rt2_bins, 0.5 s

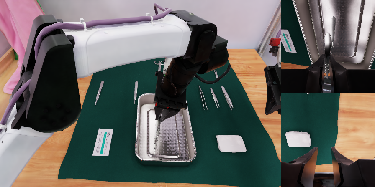R 254 -349 119, 36 1 -93, 2 -100 -1, 28. L 248 -52 95, 25 19 -95, -10 -97 -22, 10. Camera -69 -10 494, 71 2 -70, 2 -100 -1

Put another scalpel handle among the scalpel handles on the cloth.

0 128 128 128 128 128 128 171 177 159 129 110 129 134 255
